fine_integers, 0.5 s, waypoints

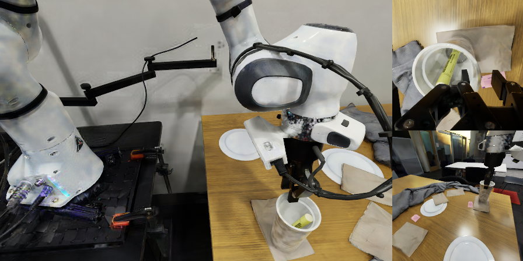R 534 -99 152, 0 -14 -99, 0 99 -14, 35. Camera 327 -367 572, 1 78 -63, 100 -6 -6
53376,-9936,15216,-27,-31307,2154,3547

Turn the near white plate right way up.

53517,-9433,19882,-981,-31427,1875,3635
